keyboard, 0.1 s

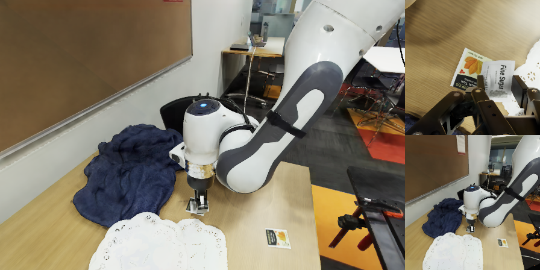R -5 518 385, -2 100 6, 11 6 -99, 38. Camera 566, 0 56 83, 100 -1 0

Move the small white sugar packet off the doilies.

> a2 f1 w5 k1 e4
